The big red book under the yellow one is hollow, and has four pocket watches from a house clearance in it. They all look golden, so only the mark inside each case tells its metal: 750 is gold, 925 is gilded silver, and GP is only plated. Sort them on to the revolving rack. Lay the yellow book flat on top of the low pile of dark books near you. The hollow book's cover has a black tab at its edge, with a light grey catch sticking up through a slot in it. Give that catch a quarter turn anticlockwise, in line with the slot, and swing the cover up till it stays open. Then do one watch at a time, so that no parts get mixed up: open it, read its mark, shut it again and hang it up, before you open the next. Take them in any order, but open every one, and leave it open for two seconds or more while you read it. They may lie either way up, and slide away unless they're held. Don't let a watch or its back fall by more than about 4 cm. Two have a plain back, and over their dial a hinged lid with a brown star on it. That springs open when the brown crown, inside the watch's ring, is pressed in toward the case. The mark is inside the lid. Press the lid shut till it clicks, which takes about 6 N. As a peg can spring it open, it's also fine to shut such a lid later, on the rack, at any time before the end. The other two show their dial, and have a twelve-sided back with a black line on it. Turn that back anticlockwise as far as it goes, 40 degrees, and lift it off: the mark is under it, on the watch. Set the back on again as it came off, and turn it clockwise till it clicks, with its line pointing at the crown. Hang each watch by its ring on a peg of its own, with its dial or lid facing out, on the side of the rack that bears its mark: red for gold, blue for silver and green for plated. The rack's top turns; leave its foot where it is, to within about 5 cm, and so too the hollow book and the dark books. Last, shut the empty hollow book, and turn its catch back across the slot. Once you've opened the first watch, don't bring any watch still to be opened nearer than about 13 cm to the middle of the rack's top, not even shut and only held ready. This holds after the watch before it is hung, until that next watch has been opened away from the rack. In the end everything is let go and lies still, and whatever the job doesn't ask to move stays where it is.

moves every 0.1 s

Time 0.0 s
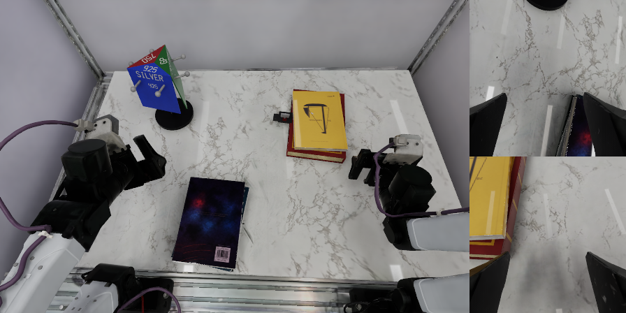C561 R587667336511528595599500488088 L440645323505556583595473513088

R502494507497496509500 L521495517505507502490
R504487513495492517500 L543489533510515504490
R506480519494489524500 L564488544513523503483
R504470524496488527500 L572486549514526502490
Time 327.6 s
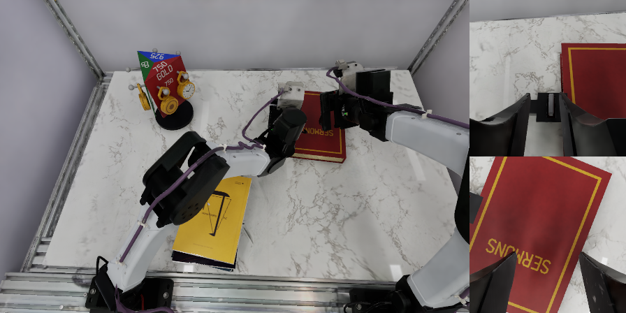C561 R564661367485567573597498523072 L530661376513519597599501487032

R499507494497499502500 L508499501503502499500
R500505495 L508492501504502499500
R501502498 L508493501503502499500
L507494500503502500500
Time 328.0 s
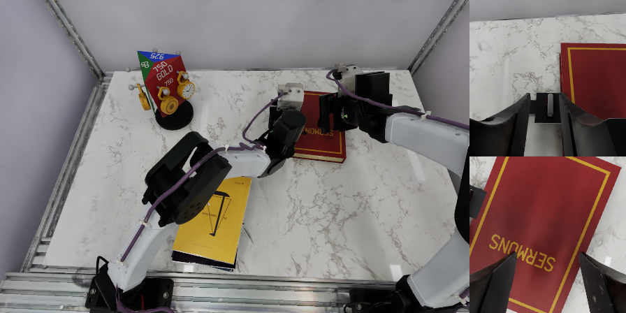C561 R563663366482568571597500524072 L530662377513518598599500487032

L507495500502502500500
L506496500
L505498500
L504498501
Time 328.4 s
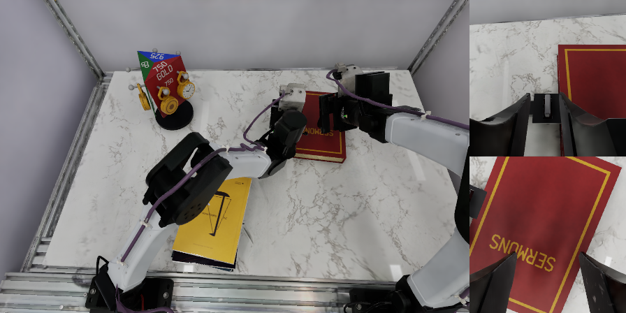C561 R563663366482568571597500524072 L531661376514517598599501486032

L502499501
L501498501
L501498501
L501498501
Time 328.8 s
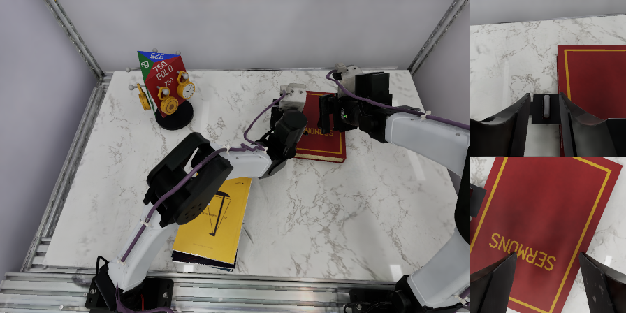C561 R563663365482568571597500524072 L531661377514516598599501486032

L501498501
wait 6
L499502499
hold
hold
hold
hold
R500507503502500500500 L500507500
R500514505503500500500 L500513500501500499500
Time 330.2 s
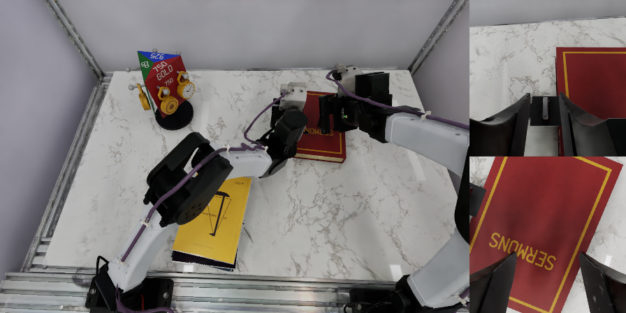C561 R563663366482568571597500524072 L532661377514516598599500485032

R500519504 L500517500
R500523500501500500500 L500519500
R503534484492500498500 L499516500500500500500
R505542472486500497500 L499513500
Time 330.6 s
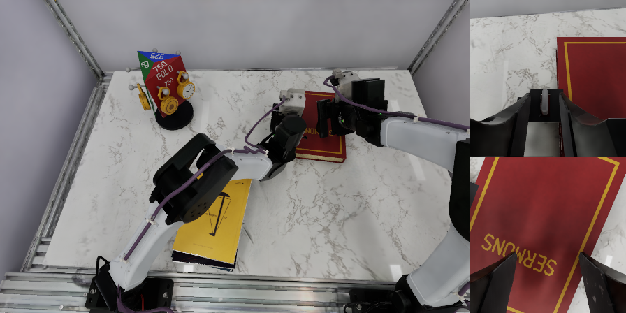C561 R563668366482569571597501524072 L532666377514516598599501485032

R507549460480500496500 L499507500
R510557449475501495500 L499504500
R510556450475501495500 L499502500
R510556450475501495500
